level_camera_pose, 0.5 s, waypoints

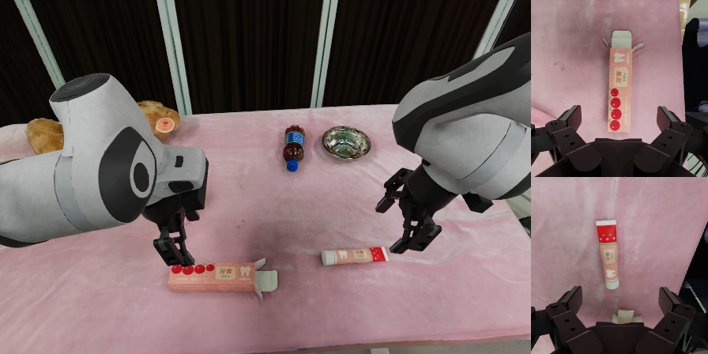R 235 584 404, -36 93 -4, 8 -1 -100, 85. L -126 563 366, 25 97 2, 3 1 -100, 85. Camera 725, 1 74 67, 100 -1 0
R559646351464593496508499400085 L469641341525597502503501400085

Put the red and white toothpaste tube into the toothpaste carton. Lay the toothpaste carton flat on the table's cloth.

R559656356456590495511499401085 L475651343530595501501500400085
